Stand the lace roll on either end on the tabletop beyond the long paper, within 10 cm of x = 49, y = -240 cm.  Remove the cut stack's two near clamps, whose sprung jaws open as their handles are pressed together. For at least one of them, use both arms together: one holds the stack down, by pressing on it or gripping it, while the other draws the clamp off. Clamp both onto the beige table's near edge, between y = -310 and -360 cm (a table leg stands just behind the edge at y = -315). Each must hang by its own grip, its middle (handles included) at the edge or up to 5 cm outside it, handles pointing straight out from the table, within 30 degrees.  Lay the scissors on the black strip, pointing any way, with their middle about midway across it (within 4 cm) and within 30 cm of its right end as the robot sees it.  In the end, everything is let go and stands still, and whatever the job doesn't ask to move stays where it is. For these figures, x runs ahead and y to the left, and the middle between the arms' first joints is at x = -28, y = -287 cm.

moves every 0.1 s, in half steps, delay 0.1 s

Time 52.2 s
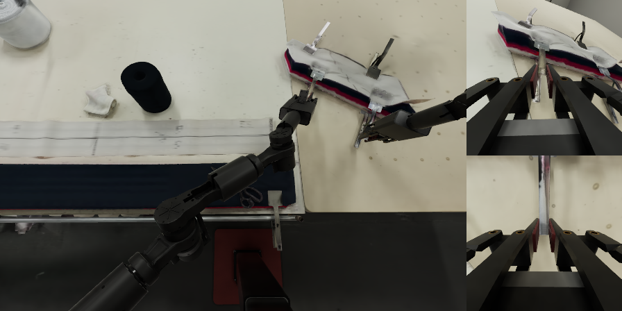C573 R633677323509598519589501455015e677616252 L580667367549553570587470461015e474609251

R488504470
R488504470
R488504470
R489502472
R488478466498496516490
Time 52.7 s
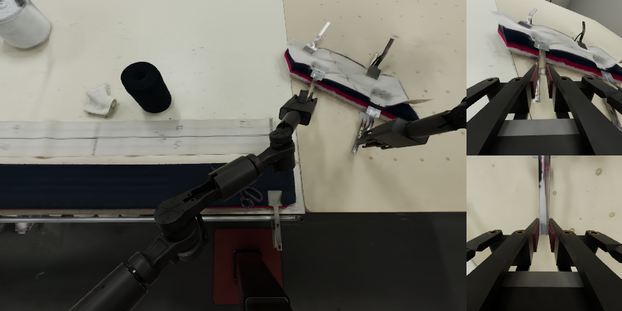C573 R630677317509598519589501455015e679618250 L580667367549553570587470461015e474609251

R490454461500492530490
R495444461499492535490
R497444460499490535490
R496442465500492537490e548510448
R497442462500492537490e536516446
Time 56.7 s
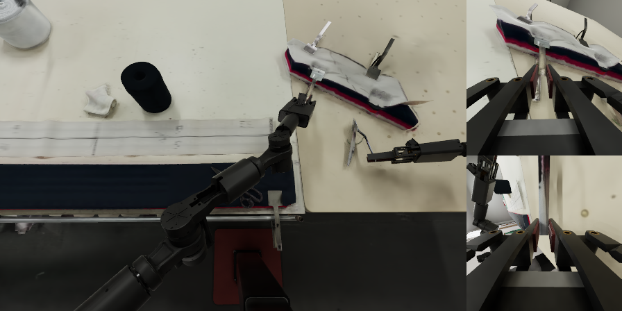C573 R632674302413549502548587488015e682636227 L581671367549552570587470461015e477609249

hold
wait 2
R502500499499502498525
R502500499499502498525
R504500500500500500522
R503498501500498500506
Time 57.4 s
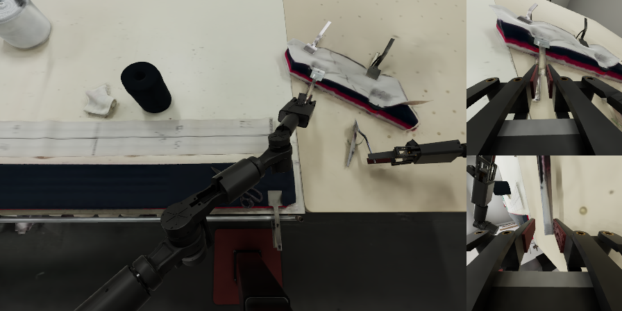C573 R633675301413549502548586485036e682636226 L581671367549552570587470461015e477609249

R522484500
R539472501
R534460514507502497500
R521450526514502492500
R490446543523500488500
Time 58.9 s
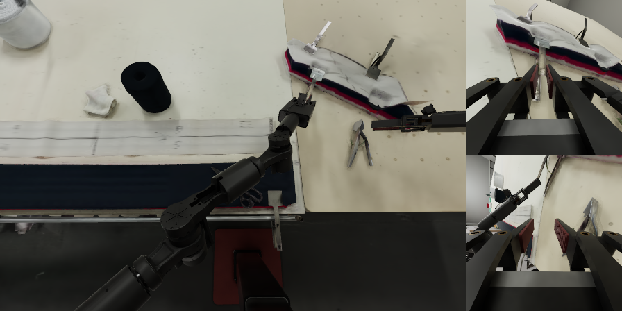C573 R623650324425562523565574515039e680633235 L581671367549552570587470461015e477609249

hold
R497500508503500501500e497502499
R489498531510500502500e493502505
R480498560517502504500e486500512
R473500587523502503500e478500520
R467504609528504504500e472496527
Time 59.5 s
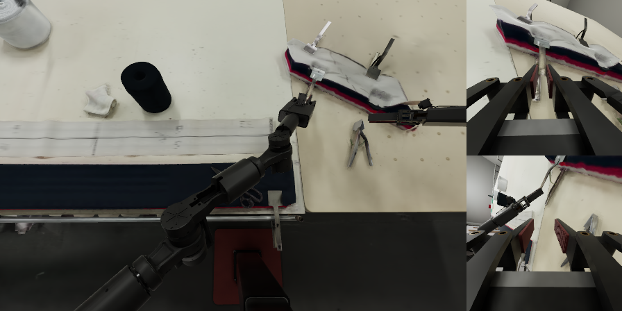C573 R621649333424558529565573523039e678632236 L581671367549552570587470461015e477609249

R466506627533506501500e467496531
R467514635536506498500e463492535
R469524640536508492500e460490538
R472530641538508487500e458486539
R477536633537508480500e458484539
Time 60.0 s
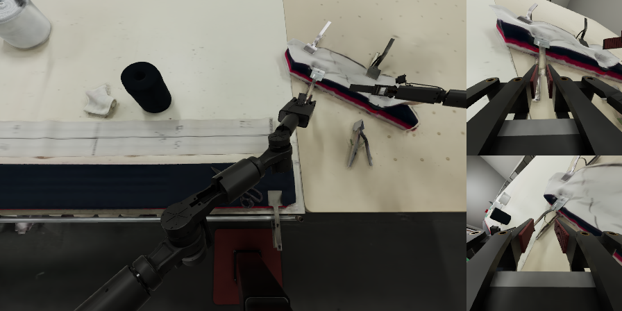C573 R614653367428548551569558542039e670631245 L581671367549552570587470461015e477609249

R485542625533510475500e457482537
R488542613532508472500e458480535
R493542598528508469500e461480531
R500536582526508468500e466482527
R502532568522506469500e471482523
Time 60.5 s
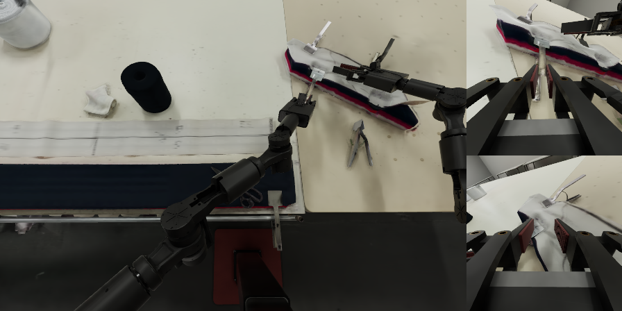C573 R612664397445546570583523551039e660626253 L581671367549552570587470461015e477609249

R504526552517504473500e476484521
R505516537512502478500e481488517
R502508521505502487500e489492509
R501502508e495496504
hold
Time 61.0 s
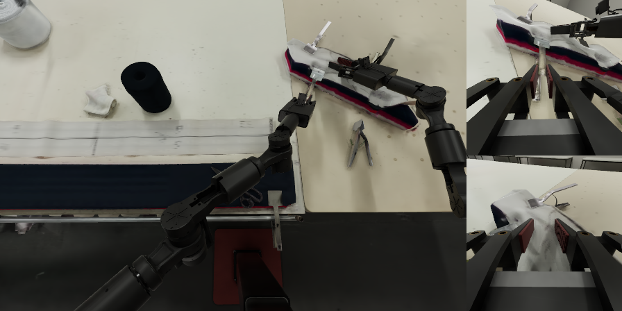C573 R613669408456547577587500550039e655623257 L581671367549552570587470461015e477609249

hold
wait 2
R500504500
R500508500
R500510500
R498510501
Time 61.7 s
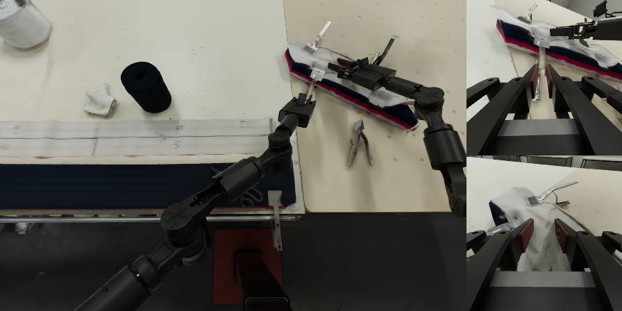C573 R613671408457548576587499550039e654623257 L581671367549552570587470461015e477609249

R500508500
R500506500
R500504500
R500504500
R499506498
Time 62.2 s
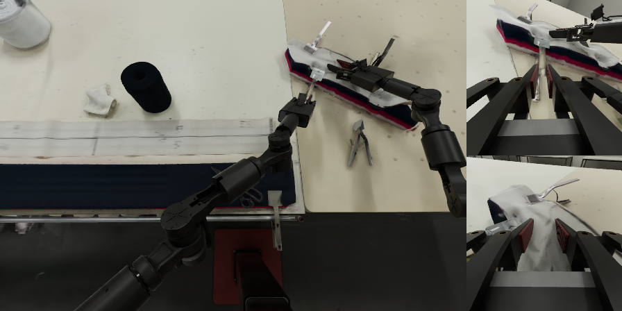C573 R613672408456547576587500550039e653623257 L581671367549552570587470461015e477609249

R501506497
R501506497
R502504499
R502504499
R501506497
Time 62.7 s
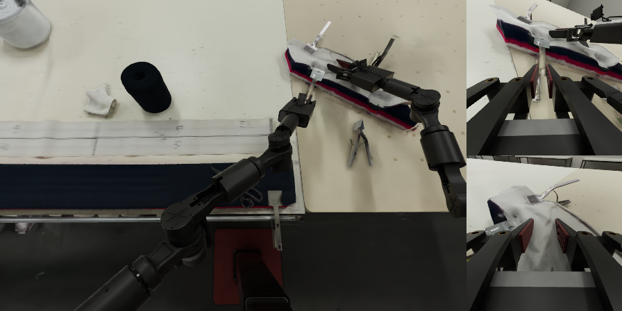C573 R613672408456547577587500550039e653624257 L581671367549552570587470461015e477609249

R501508497
R502506499
R503508497
R503510497
R503510497
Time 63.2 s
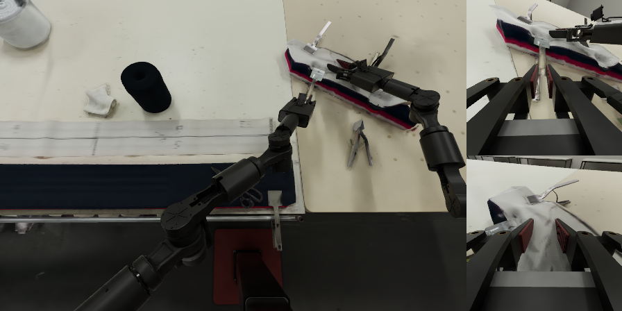C573 R613672408456546577587500550039e653624257 L581671367549552570587470461015e477609249

R503510497
R503508497
R503508497
R501508497
R501508497
R503508497
R503508497
R501508497
R501508497
R504508498 L499504498506500498490
R503508497 L498508496513500495490
R501508497 L497512497517502495490
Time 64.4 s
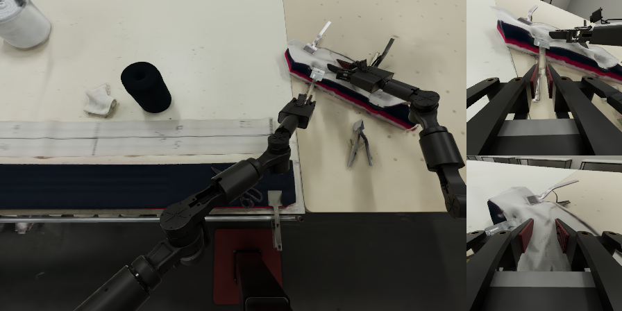C573 R613672408456546577587500549039e653624257 L581671367550549571587469461015e476610248

R503508497 L496516495518502497490
R503508497 L496516495519502499490
R503508497 L498514494520504500490
R501508497 L495510489513504505490
R501508497 L493506483506504508490
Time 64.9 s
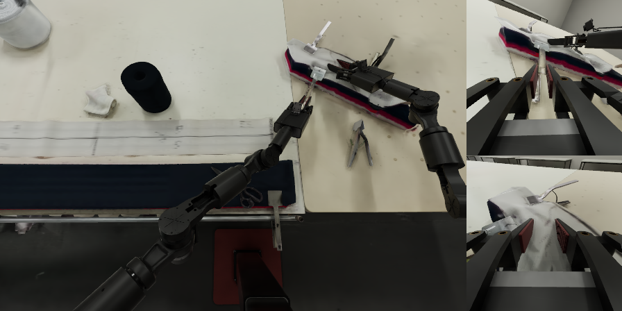C573 R613672408456546577587500549039e653624257 L580672366552535578585468457015e472616247

R503510497 L490506480e459508521
R503508497 L491504478e459506521
R503508497 L490506476
R501508497 L489506474
R501508497 L489506474
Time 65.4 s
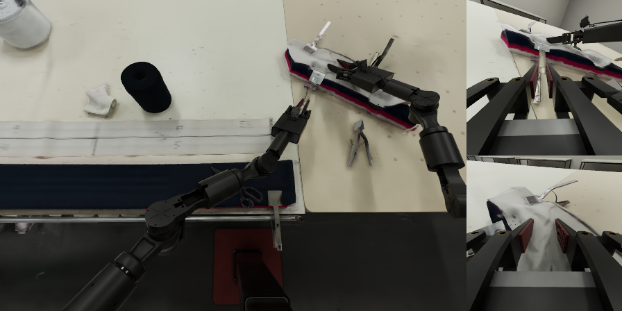C573 R613672408456546577587500549039e653624257 L578672361552535578585471456015e463619250

R503508497 L487504475
R501508497 L489506472
R501508497 L489506474e470500512
R504508498 L489506474e471498514
R503508497 L487504475
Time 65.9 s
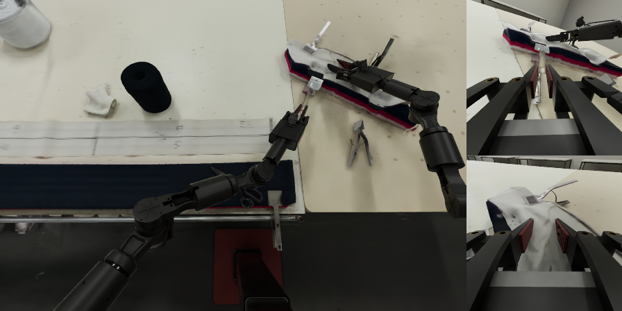C573 R613672408456546577587500549039e653624257 L575672355552535578585471456015e455621252

R501508497 L489506472
R501508497 L487506475
R503506497 L487506475
R501506497 L487506473
R501508497 L494482470509506511490
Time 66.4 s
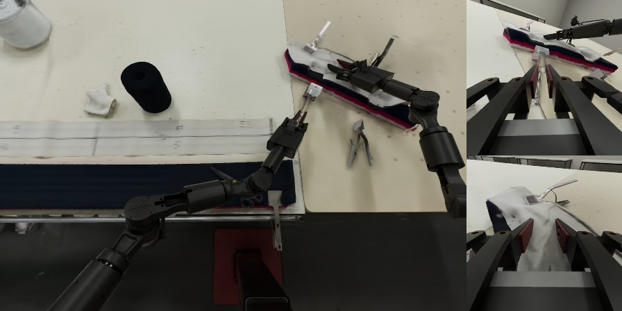C573 R613672408456546577587499549039e653624257 L573671348553535577585471455015e449622253

R501508497 L503458466516512524490
R501508497 L509446464517514525490e483466531
R501508497 L511442463519516525490e485462532
R501506497 L511442463520516526490
R503508497 L510436468519514525490
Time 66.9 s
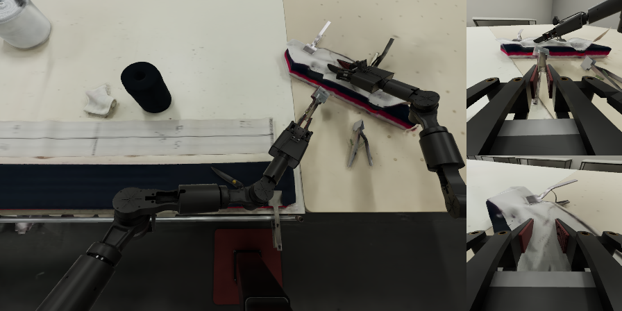C573 R613672408456546577587499549039e653624257 L574662338554536576582498442015e445618258

R501508497 L508460482510508513490
R501508497 L501486497
R501508497
R501506497
R501506497
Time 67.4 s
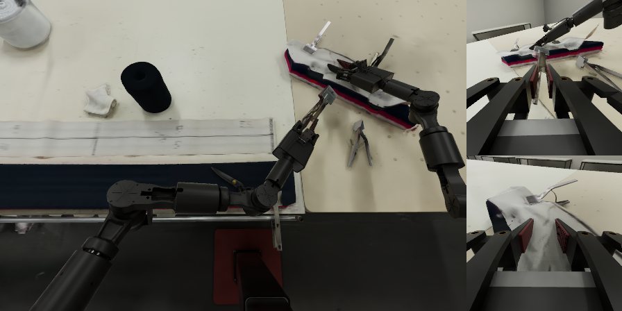C573 R613672408456546577587499549039e653624257 L575656334556535575578509438015e445613261

R501508497
R501508497
R501508497
R501506497 L506508493505504507490e504500498
R503508497 L521534472520516528490e519496499
R501508497 L536560451537528552490e533490497
R501506497 L538574441546536563490e544486497
R503508497 L536574442549538566490e545486494
R501508497 L525566455545532557490e539488495
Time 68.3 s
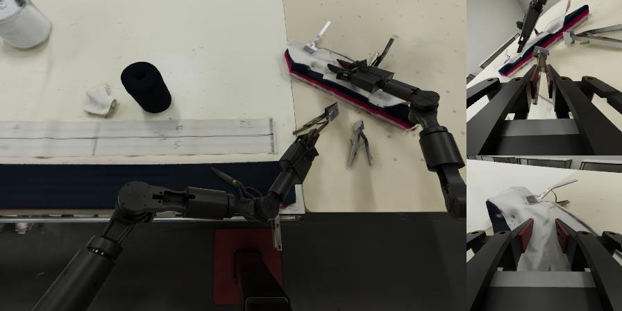C573 R613672408456546577587499549039e653624257 L581668325558536573550555433015e451611261

R501506497 L515540472529520533490e524492496
R501508497 L504512490510508513490e508496499
R501508497 L500506496
R501506497 L499506498
R501508497 L501506497
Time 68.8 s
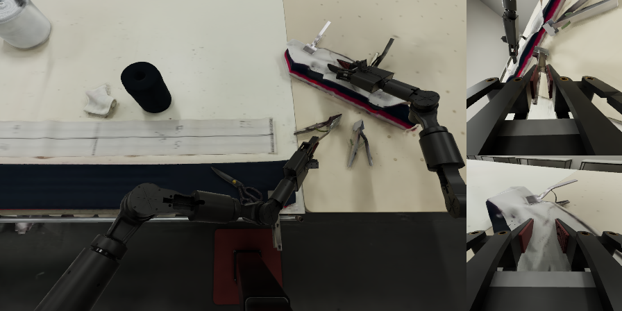C573 R613672408456546577587499549039e653624257 L584673321559535573529575441015e456609260

R503508497 L501506497
R503506497 L499506498
R501508497 L498506496
R501508497 L498506496
R501508497 L499506498
R501508497 L498504496500500500530
R501506497 L498504496500500500530
R501508497 L498504496500500500526
R501508497 L499498498500500500507
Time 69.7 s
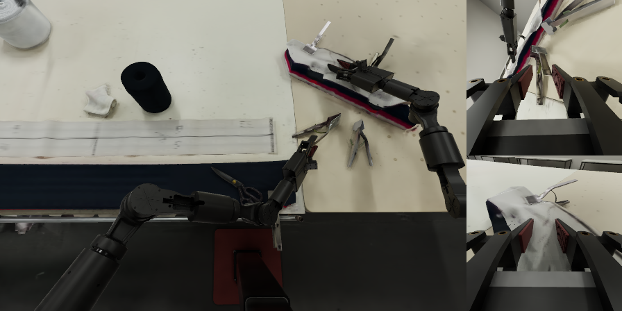C573 R613672408456546577587499549039e653624257 L583675321559536572528575440040e455610260

R501506497 L485484480
R503506497 L472470464
R502508495 L462460460497500497500
R501508497 L455454465493500494500
R501508497 L442442464486498488500
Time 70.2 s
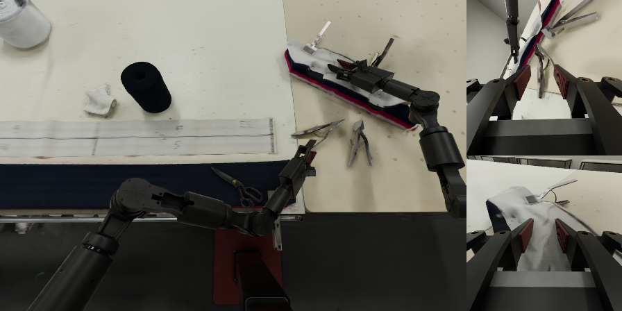C573 R613672408456546577587499549039e653624257 L578668313560536571528574439043e448608263

R501508497 L430430462481498486500
R501506497 L425426464479498485500
R501506497 L426426463478498483500
R501508497 L423426465478498483500
R500508496 L423426467479498485500
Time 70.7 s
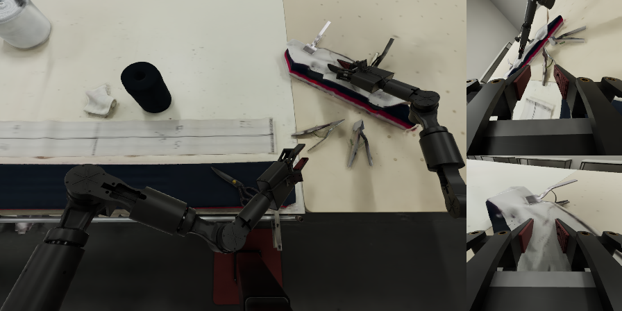C573 R613672408456546577587499549039e653624257 L561651302564541565537558427043e426603268

R501508497 L425426466479498485500
R501506497 L425426464478498483500e396540459
R501506497 L455456480489500489500e436554460
R501508497 L482494499493496494500
R501508497 L496502502
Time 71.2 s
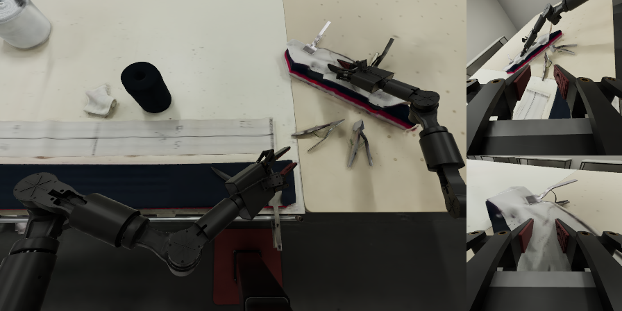C573 R613672408456546577587499549039e653624257 L546636294569543558543541419043e406605264

R501506497
R500508496
R500508496
R501506497
R501506497
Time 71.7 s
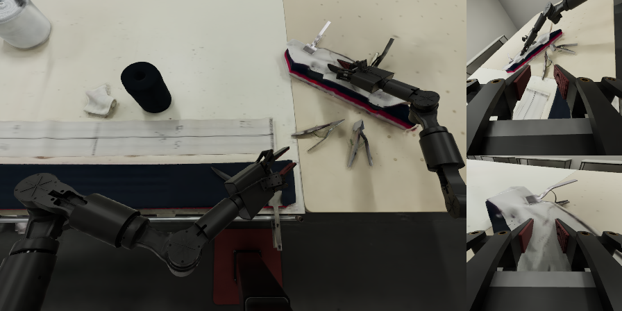C573 R613672408457546578587499549039e654625256 L545636294568543559543541420043e406606263

R515468474498500501540
R528430452498502501540
R542428433498504494535
R547432426494508496516
R551440420492510497505
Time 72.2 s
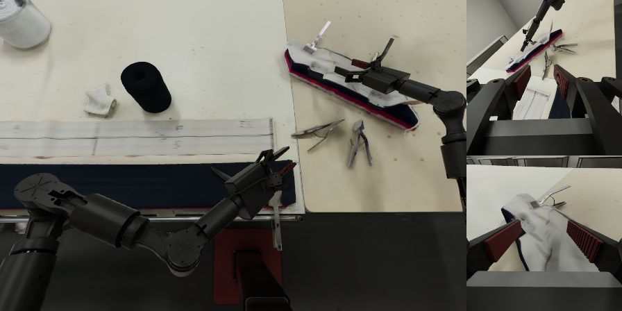C573 R618662397458548577589505545082e668628248 L545636294568543559544541420043e406606263

R552440418490512498500
R552440416488512498500
R552440418490512498500
R530466453497508497500
R510492487
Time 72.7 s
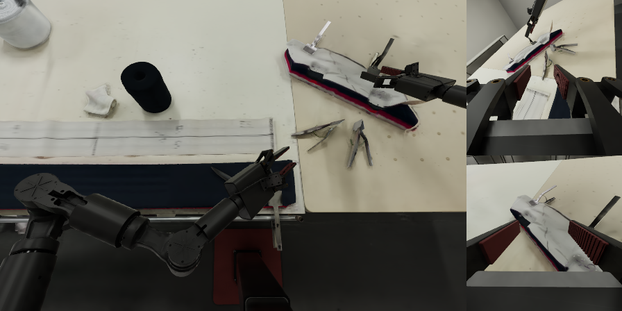C573 R630646377466555576593510534084e685627237 L545636294568543559544541420043e406606263

hold
hold
hold
R500502500496500502500e497500503
R497510499491506504500e488502512
R493520499484512509500e472504522
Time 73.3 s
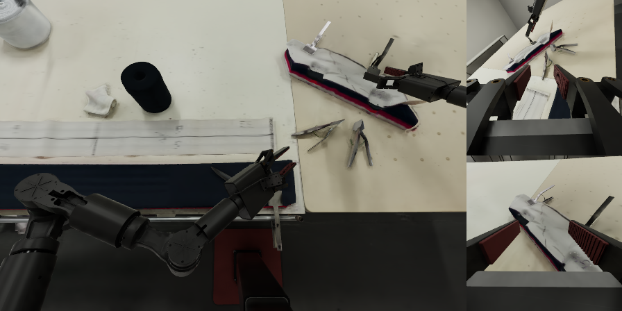C573 R631646376468557576594510532084e684627238 L545636294568543559544541420043e406606263

R489528494474518511500e457506533
R485532489469524513500e442504543
R480532482465530515500e433500547
R472530475459534517500e423494554
R468522464459538515500e417488556
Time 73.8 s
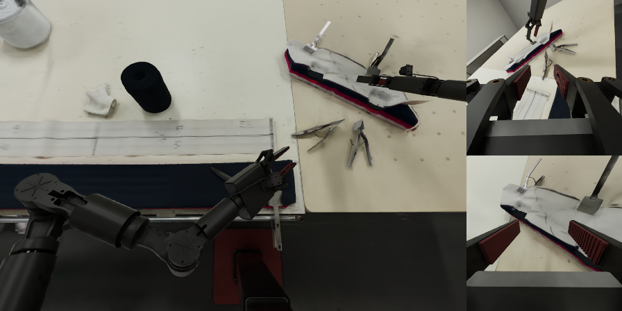C573 R628655373476573565596527505084e672627247 L545636294568543559544541420043e406606263

R461512453458542513500e413482556
R458502446459542511500e411474552
R459492439461540510500e413470547
R458482435464540508500e419468540
R461478438469536504500e429468534
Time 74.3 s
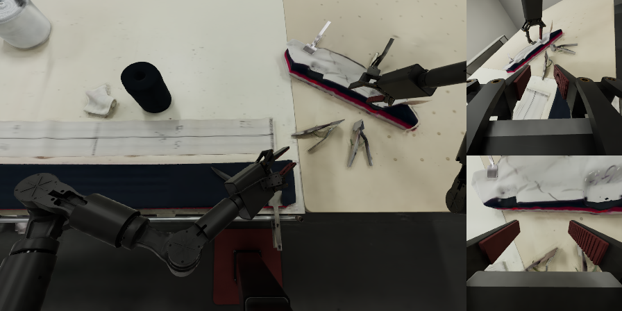C573 R620657359488591541584531455084e651622259 L545636294568543559544541420043e406606263

R464474445475528502500e442470526
R472476458483522501500e456476518
R483484475490512502500e473486509
R493494488e488494503
R496500495
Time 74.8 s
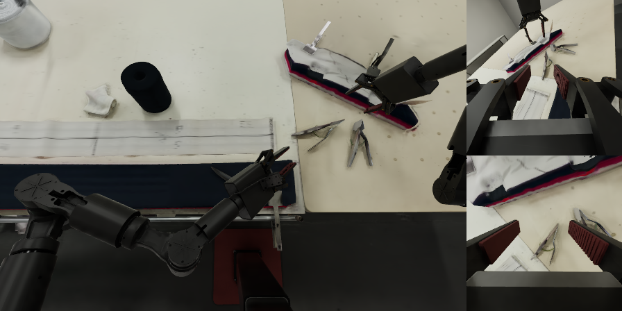C573 R614653348493596527571523434084e639616265 L545636294568543559544541420043e406606263

hold
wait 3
R490510496496504500500e492498501
R462542487486514502500e477494503
R433576474476526504500e460490502
R417596456470530500500e447488503
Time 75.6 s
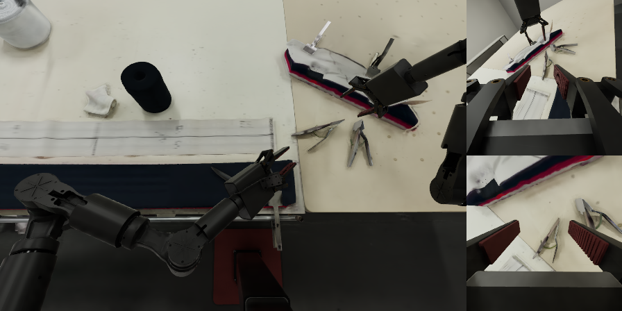C573 R609659346494598520565519426084e635615265 L545636294568543559544541420043e406606263

R423598445470530495500e446486501
R439584447475526493500e452486500
R463552463484514494500e468488500
R485520485494504496500e486492502
R495504498
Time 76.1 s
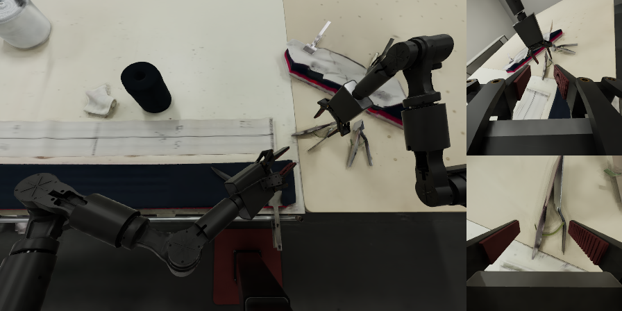C573 R594678335500600501547501412084e625613265 L545636294568543559544541420043e406606263

hold
hold
hold
R471522477500502500500e486518486
R416562433500506500500e460552456
R402570420498506501500e454558447
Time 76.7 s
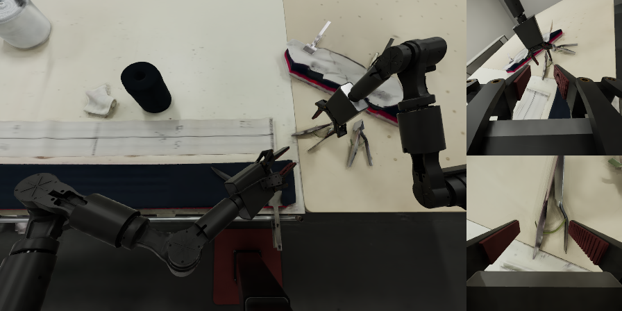C573 R589681332501600502544501410084e623614264 L545636294568543559544541420043e406606263

R445540451e474530469
R439548447497506503500e474534468
R471518477e488514486
R440550445493504505500e479532470
R470526465
